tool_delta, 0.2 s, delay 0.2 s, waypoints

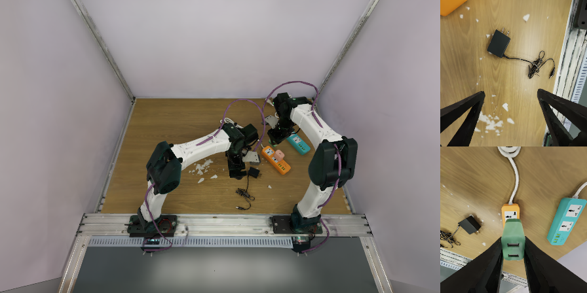R 256 716 458, -1 100 4, 80 -1 59, 26. L 77 743 330, 19 98 -11, 6 -12 -99, 81. Camera 849, 0 86 51, 100 0 0

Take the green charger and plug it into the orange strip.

R496495501503497499485 L512494509512493529501
